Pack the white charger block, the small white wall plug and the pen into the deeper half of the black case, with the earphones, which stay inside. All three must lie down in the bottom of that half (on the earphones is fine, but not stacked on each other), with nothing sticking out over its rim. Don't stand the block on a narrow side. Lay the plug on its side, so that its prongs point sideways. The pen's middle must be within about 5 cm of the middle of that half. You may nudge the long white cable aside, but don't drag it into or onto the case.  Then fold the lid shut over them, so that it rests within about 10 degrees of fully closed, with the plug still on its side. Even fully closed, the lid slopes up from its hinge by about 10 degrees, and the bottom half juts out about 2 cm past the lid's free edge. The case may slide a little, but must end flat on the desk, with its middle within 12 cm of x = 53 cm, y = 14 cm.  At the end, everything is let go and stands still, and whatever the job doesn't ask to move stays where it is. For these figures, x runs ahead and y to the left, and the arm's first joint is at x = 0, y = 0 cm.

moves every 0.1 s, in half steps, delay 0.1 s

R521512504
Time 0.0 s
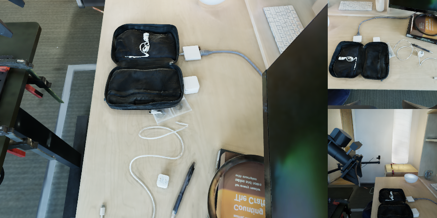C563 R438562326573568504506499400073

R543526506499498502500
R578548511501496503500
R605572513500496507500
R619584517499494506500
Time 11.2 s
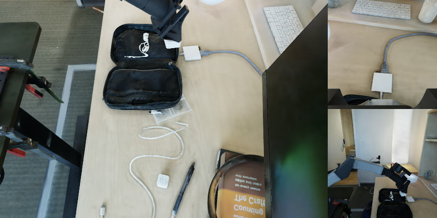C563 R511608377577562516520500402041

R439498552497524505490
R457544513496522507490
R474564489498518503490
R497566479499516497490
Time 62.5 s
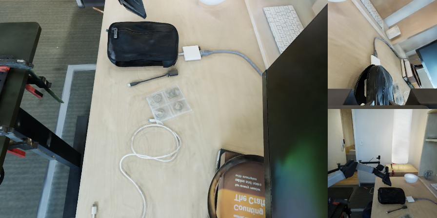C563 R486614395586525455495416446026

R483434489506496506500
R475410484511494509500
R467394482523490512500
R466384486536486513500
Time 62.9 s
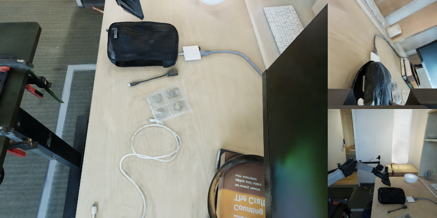C563 R484611392585528456500416446026

R465392485544484516500
R461414483547482522500
R456436480547480527500
R454454471545480533500
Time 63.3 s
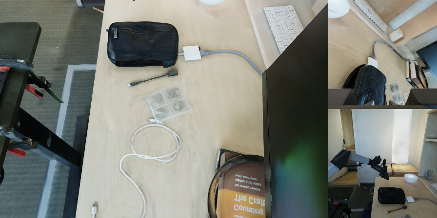C563 R479595393587540471510429430026

R459466467538484530500
R463470472532486527500
R468480480522490521500
R469490485514494516500
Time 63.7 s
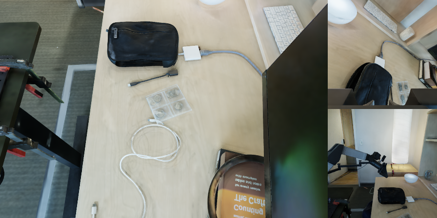C563 R477591390584552484521442421026

R473494486509496512500
R474494481505498510500
R477488481504500509500
R478484479505500508500
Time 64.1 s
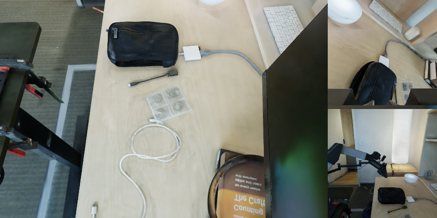C563 R475593391582555486524444421026

R484478483504500505500
R491478488
R498484492
R500500496
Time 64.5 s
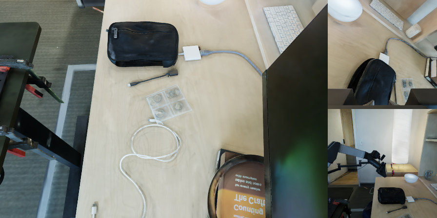C563 R473589389582556488525447419026

R499510497
R498512499
R498512499
R500510500
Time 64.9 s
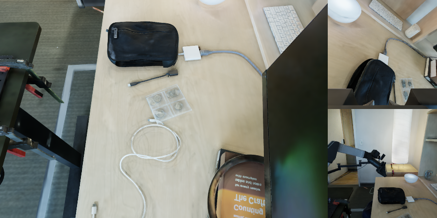C563 R473589389582557488525447419026

R500508500
R502506501
R502506501
R502506501
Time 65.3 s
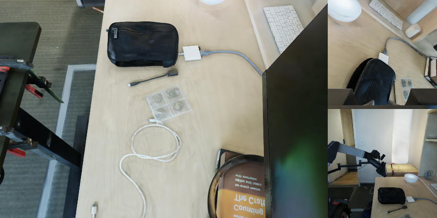C563 R473590388581557488525446419026

R502506501
R502504501
R502506501
R502504501
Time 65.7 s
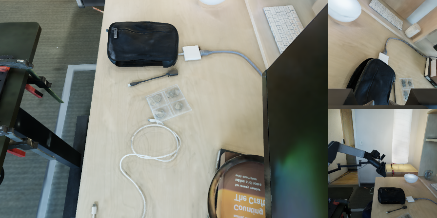C563 R473590388581557488525446419026

R502504501
R502504501
R502504501
R502504501
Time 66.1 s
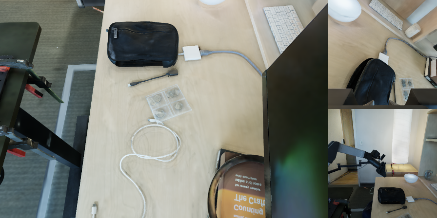C563 R473590388581557488525446419026

R502504501
R502504501
R502504501
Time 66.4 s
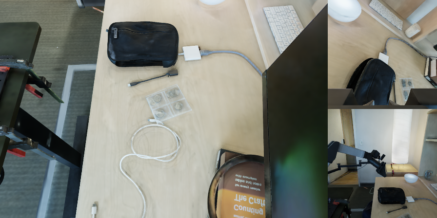C563 R473590388581557488525446419026

done
